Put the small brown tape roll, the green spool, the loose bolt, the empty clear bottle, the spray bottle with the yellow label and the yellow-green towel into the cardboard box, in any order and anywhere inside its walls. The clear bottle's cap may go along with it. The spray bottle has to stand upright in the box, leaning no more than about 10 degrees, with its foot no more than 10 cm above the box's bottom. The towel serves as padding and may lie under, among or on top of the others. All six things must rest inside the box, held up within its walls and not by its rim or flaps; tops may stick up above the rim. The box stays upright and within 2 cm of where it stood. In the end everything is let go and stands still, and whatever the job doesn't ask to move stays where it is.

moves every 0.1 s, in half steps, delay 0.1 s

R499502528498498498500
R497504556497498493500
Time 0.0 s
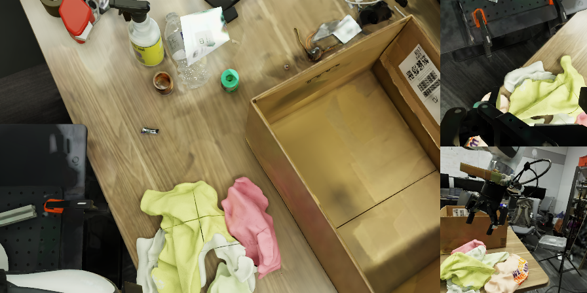C575 R460694233474593527531481593084e370585245

R495508605494496489500
R493510643492496485500
R488508670491496480500
R483508682490496476500
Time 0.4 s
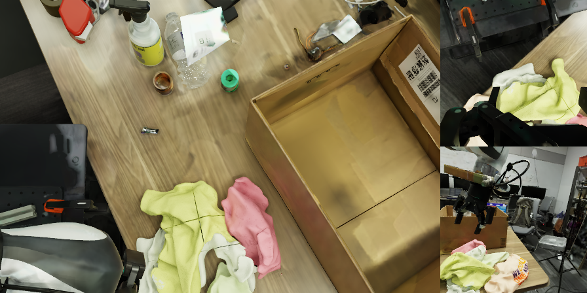C575 R460696247475594524526483595084e368585246

R481508681490498474494
R479508679492498474494
R482510675492498474494
R484510674492498476500
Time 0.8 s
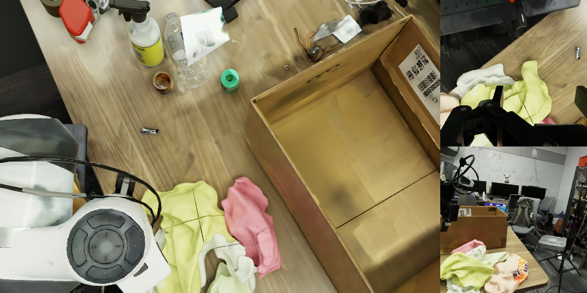C575 R459698276484597517520486597077e360586249

R486512674493498479500
R490512675493498479500
R491514677493498481500
R495516680493496481500
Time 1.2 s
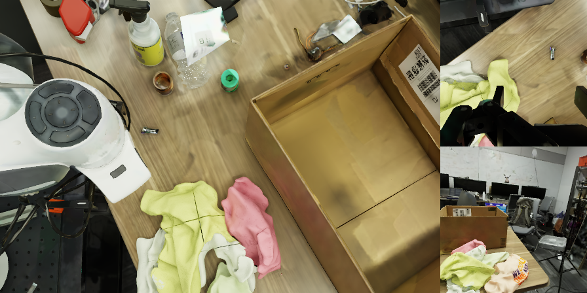C575 R456699302495599511515490598077e359586251

R500514686495496483494
R504514689494496485494
R508516690492494485494
R509516692492494485500
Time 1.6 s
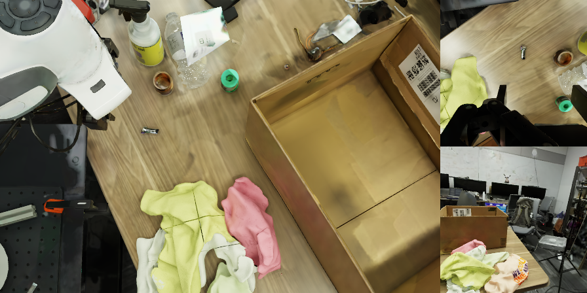C575 R453701328505600506510493599071e366586256

R511518696494494487500
R513518697494496487500
R516518687496496489500
R518518677497498491500
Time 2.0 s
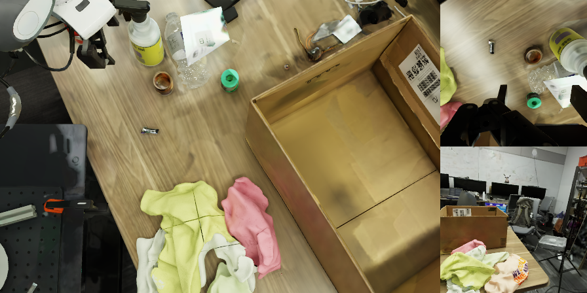C575 R451703355517599501504498600069e382586264

R515518644497500495500
R512516615
R510510575
R514504541
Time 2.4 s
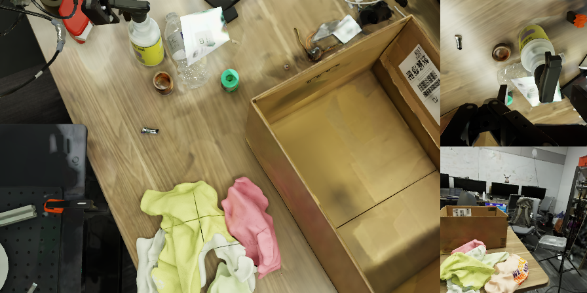C575 R451706375520598501502498600069e401591272

R515498519
R513494506494502497500
R512492502495502495500
R506494503
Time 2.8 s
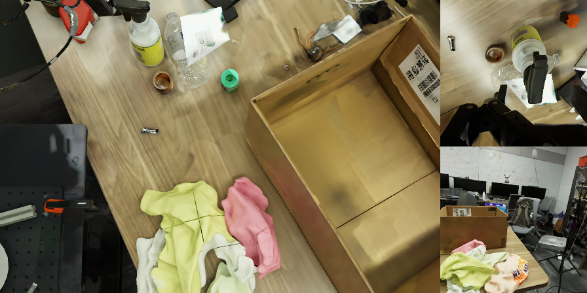C575 R452706379519598500503499600069e405594275

R504496503
hold
hold
hold
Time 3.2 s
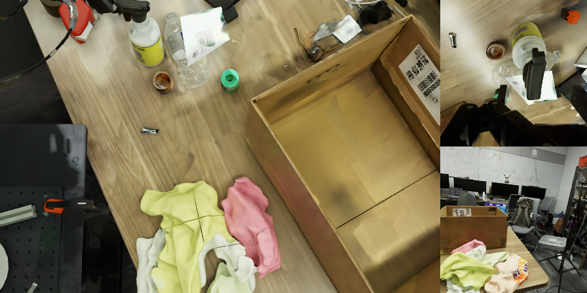C575 R453705379521598499503500600069e405594275

hold
hold
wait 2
R504522503
R509544506
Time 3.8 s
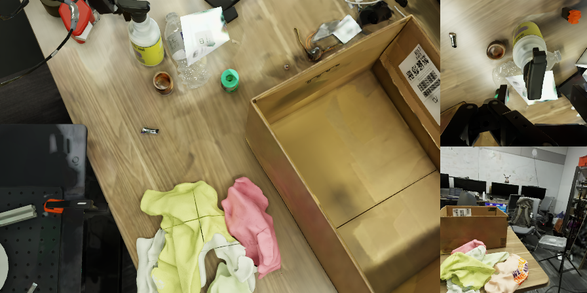C575 R453706379521598499503501600069e406594276

R513568506
R517584509
R518590511
R518592513506500503500
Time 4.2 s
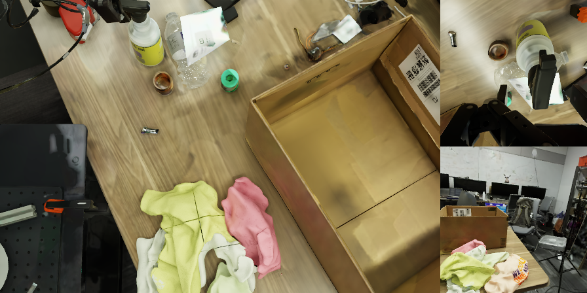C575 R455712378522598497503503600069e409596277

R514572514506500503500
R508552515506500503500
R503530517508500501500
R504516515508500499500
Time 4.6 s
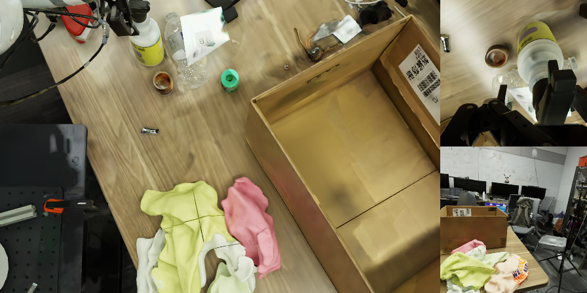C575 R458726378520598496504503600069e416601281

R502506512506500499500
R500500510
R500498512
R500498510
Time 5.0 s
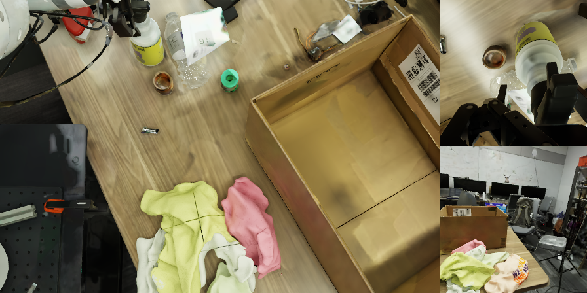C575 R458727378521598497504502600069e417602282

R501500508
R499500508
R499500506
R497500504
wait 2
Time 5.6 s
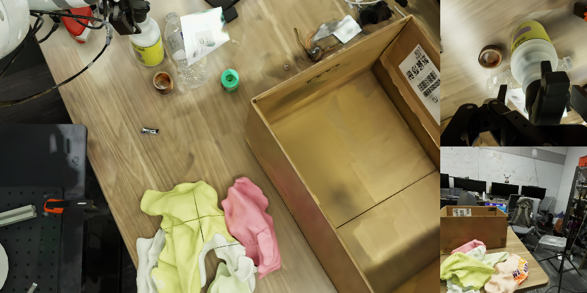C575 R458727380521598499504501600069e417602282

hold
R498502498
R499502496
R499502496
R498500498
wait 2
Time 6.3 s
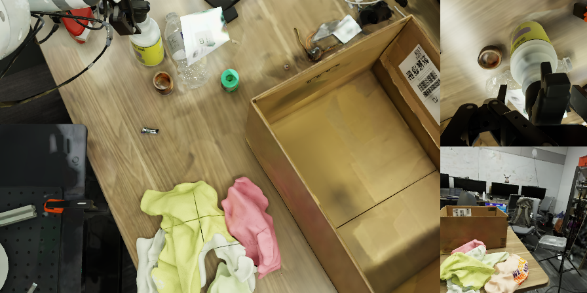C575 R458727380521598499504500600069e417602282

hold
R498496498500500500488
R498496498500500500488
R498496498500500500460
R498496498500500500460
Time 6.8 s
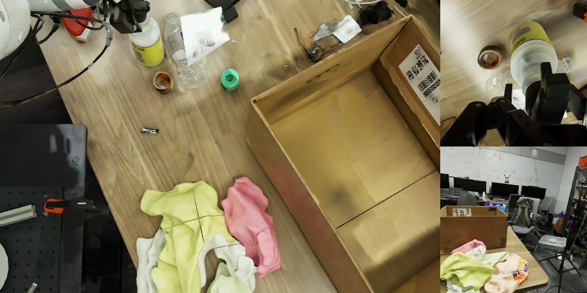C575 R458727380521598499504500600058e417602282

R498496498500500500460
R498496498500500500460
R498496498500500500460
R499496496500500500467
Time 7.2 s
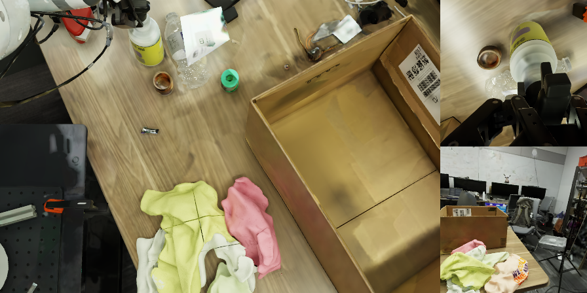C575 R458727380521598499504500600032e417602282

R499496496500500500467
R499496496500500500468
R499496496
R499496496
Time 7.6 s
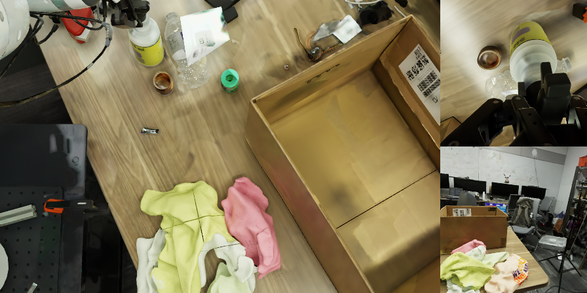C575 R458727380521598499503500600032e417602282

R501496496
hold
R502468500
R502440500
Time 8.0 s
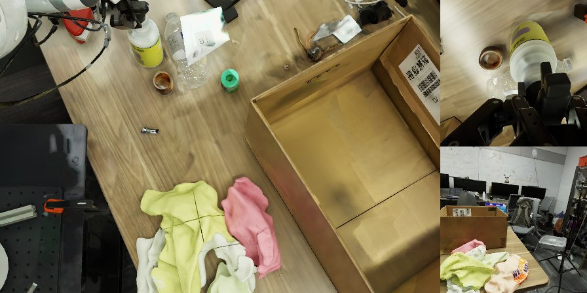C575 R457727379521598499504500600032e416602281

R509390497
R513350492
R534324475496496497490
R552314464494494497490
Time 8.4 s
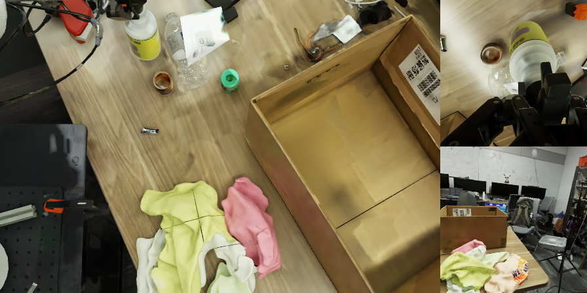C575 R458715379519598500505499600032e411597278

R577324448494492497490
R595338437496490497490
R611356429496488499490
R617368426496488499490
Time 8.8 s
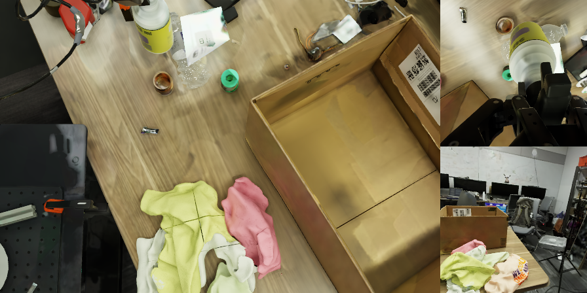C575 R467693372522598500504500600032e401591271

R619372426498488502490
R621372429498488502490
R621372429498486502490
R621372429498486502490
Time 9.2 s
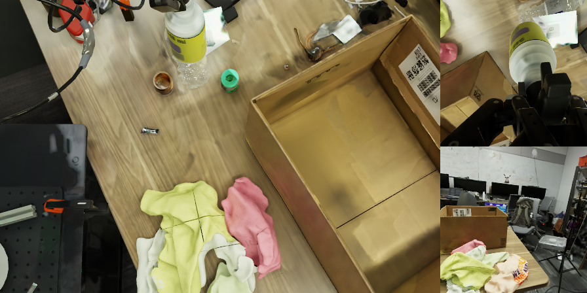C575 R486673357524597499500501600031e397588265

R627380428499486504490
R632390424499488504490
R643410420499488504490
R651428419499486504490
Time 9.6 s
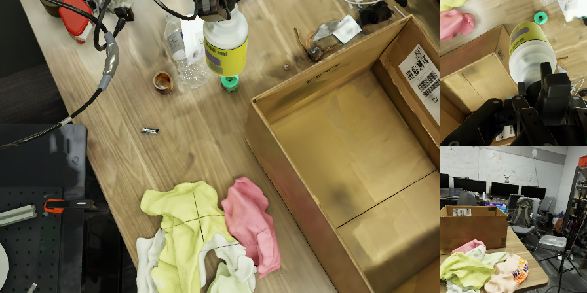C575 R504656343525597498496503600031e399589263

R659454419501486506490
R667472418501486506490
R672492413499488506490
R675502409499488504490
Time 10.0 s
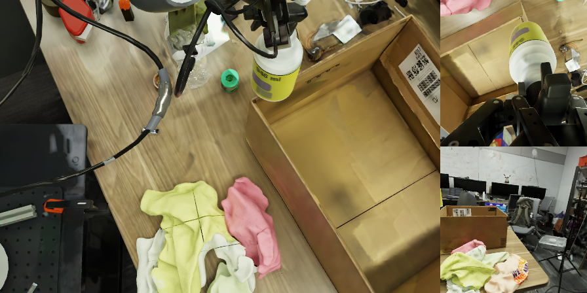C575 R521649330526597499492503600031e406591261

R668524400498488502490
R661540393498488502490
R644564386496488501490
R633580382496488499490
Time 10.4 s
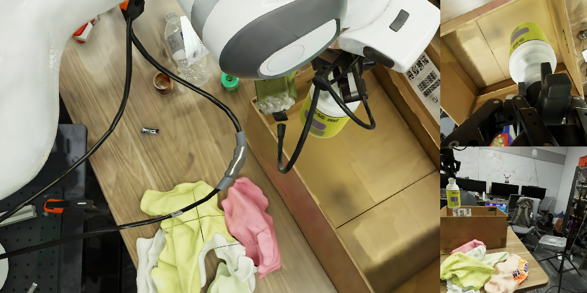C575 R542651315524597501488502599031e419597259

R619598382496488497490
R608608382497486495490
R598614382497486495490
R592618381497488495490
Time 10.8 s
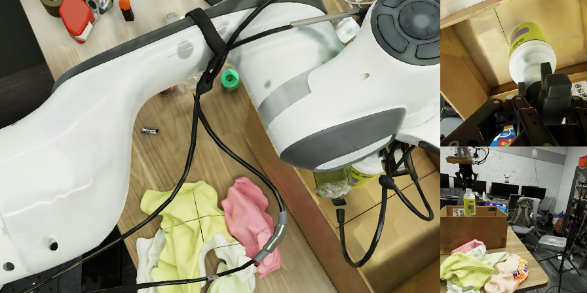C575 R559666293524597501483503599031e429604254

R587620378497488495490
R585622378497488495490
R584624382497486495490
R584628384496488497490
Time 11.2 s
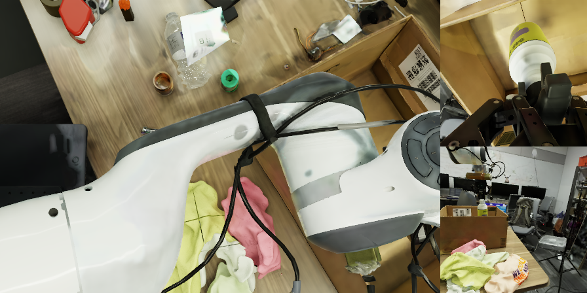C575 R570683274525597501480504598031e436610248

R577638403496488497490
R574648421497490495490
R560642455497490495490
R546632479497492495490
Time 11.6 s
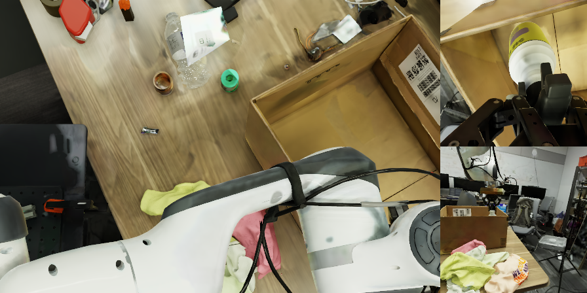C575 R576703259525597502477504597031e443618243

R535600496496494497490
R530574501494494497490
R529552499494494497490
R529544497493494495490
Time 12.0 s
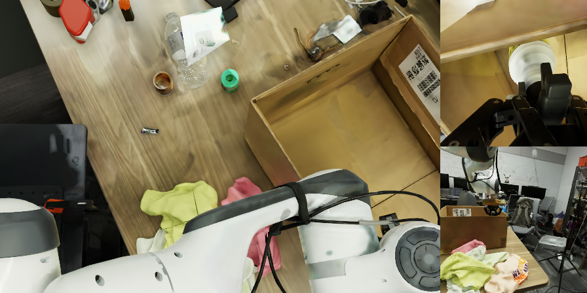C575 R578718258524597504476502597031e447625241

R527532496493496495490
R525524496492496497490
R523518498492496497490
R523514498492496497490
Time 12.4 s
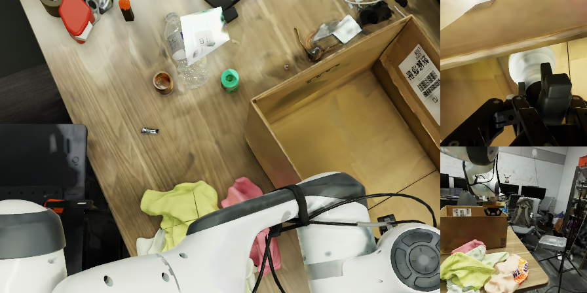C575 R579721257525597504476503597031e448627241

R523514496492496497490
R523514496492496497490
R523512498494496497490
R518510499
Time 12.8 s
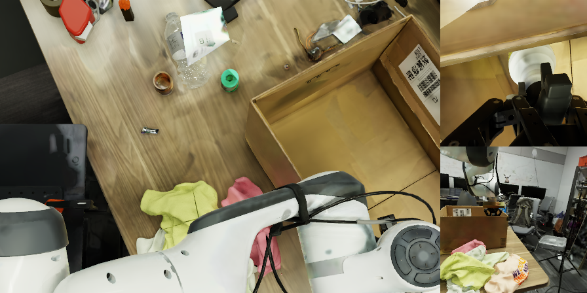C575 R580722257525597502475505597031e448628242

R512504498
R507500497
R503498496
hold
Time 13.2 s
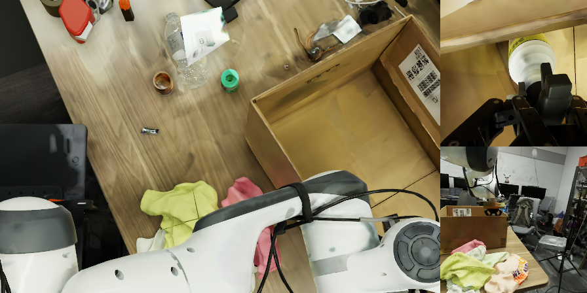C575 R582723257526596501474506596031e450630243

R496498499
R496498501
R496498501
R496498501
R496498501
R496500501
R496500501
R496500501
R496500501502500502528
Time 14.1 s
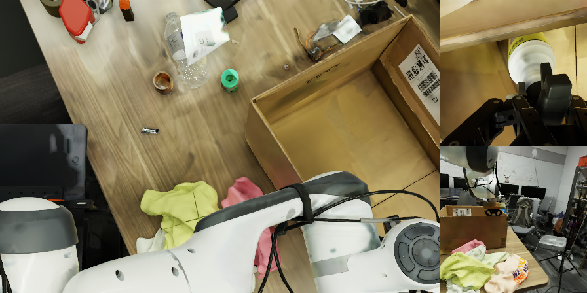C575 R582723257527596501474506596031e450630243

R496500501502500502528
R496500501502500502528
R494502501502500502521
R489506502502500502513
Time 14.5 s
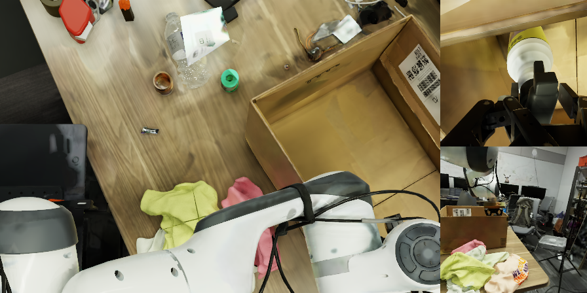C575 R583722257527596501474507596050e450630243

R489508502
R490508500
R490508500
R492508501
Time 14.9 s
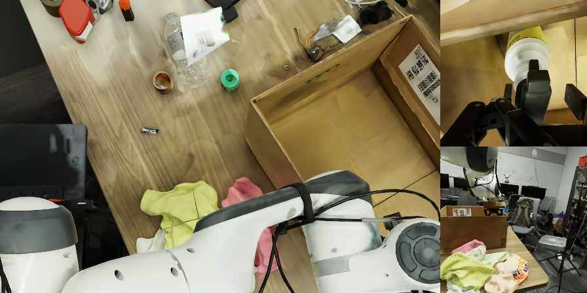C575 R582722257527596501474506596059e450630243

R492506501
R494502499
hold
R500496500
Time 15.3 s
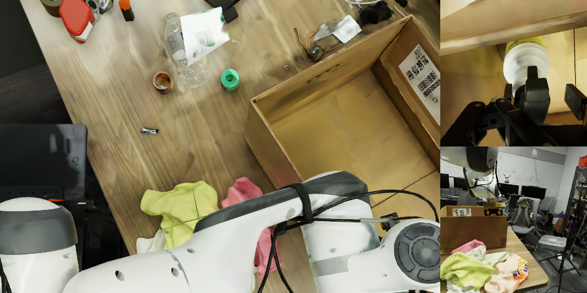C575 R581724257526597501474506596059e450630242

R494468501
R486442502
R476396500
R468362499
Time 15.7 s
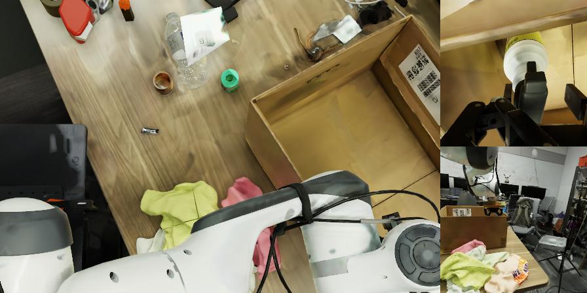C575 R581721257526596502474505596059e449629242

R443356517500496500500
R423364538500492498500
R387412571502490498500
R362454591502488498500
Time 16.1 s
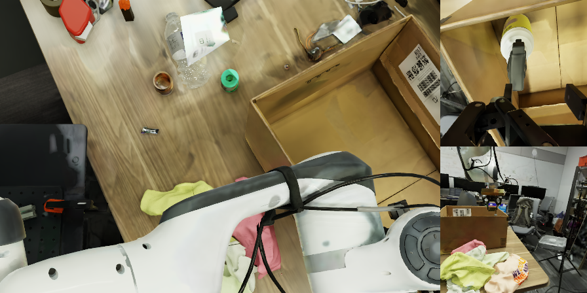C575 R576698261529596504472504596059e440615243

R346486603503486494500
R341502604504486490500
R340504600504488488506
R343500596504488487506
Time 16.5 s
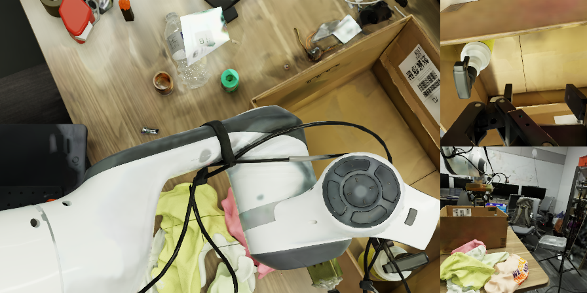C575 R556695279529595509464502593059e425601246

R347494595506488487507
R348488597506488487500
R354490598505486485500
R358492599505486483500
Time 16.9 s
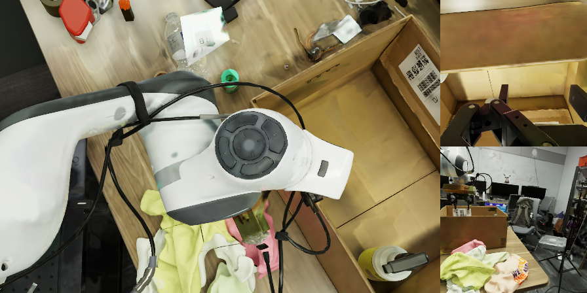C575 R533696296532594516458499591067e409591251

R364506601505484483500
R368518604507484483500
R378540602507484483500
R386558601509484483500
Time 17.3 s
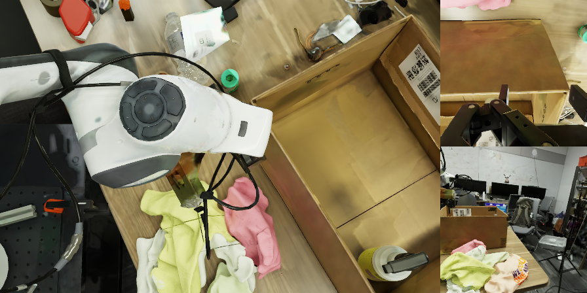C575 R510700312535591521451499587067e396587257

R404574594509484483500
R439556573510490487500
R461546567512492490500
R478538563513492494500
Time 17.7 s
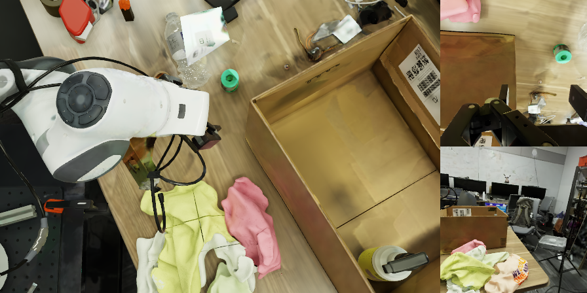C575 R493712321539589524444502583067e394587259

R490530559511494494500
R490534563511494498500
R487536565509494495500
R486538561507494493500
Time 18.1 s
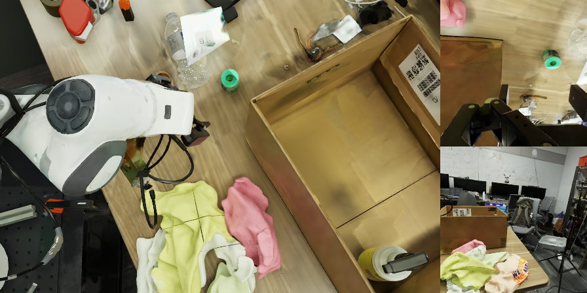C575 R489717325539588528442500582067e398588260

R465568575508490489500e534532603
R445598590508488487500e543552637
R427626600507482485500
R424644603505480485500
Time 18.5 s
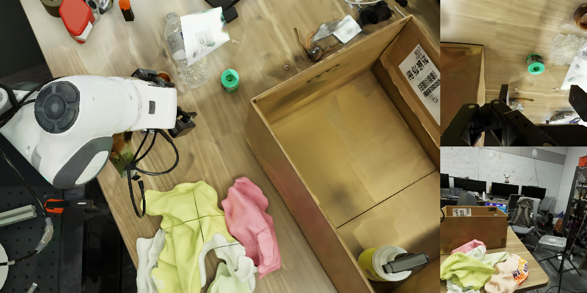C575 R482723332540586533441497581067e401590267

R431650600505480483500
R442640594505482483500
R448634597505482485500
R463610591506486487500
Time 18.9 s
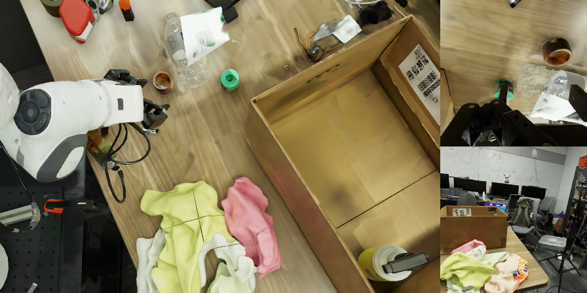C575 R465745343541583539434498575067e407603291

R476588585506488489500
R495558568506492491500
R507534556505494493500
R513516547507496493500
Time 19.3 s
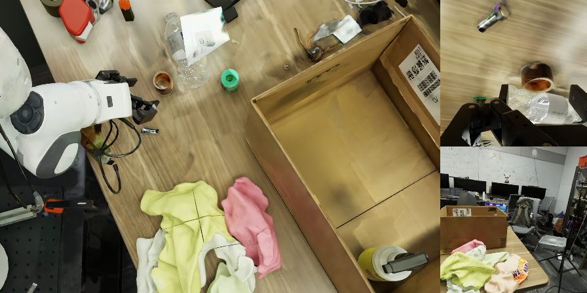C575 R459757349542581541430500571067e408614305

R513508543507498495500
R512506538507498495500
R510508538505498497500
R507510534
